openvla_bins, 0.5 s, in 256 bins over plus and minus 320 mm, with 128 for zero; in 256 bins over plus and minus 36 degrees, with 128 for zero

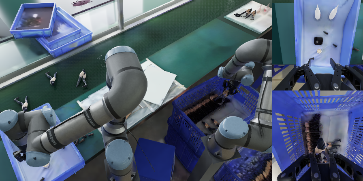R 714 21 1660, -20 67 72, 53 69 -49, 42. L -471 307 997, 0 65 76, 76 -49 42, 74. Camera 1096, 0 -65 -76

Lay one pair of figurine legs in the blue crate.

131 160 148 119 133 122 7 128 128 128 128 128 128 215
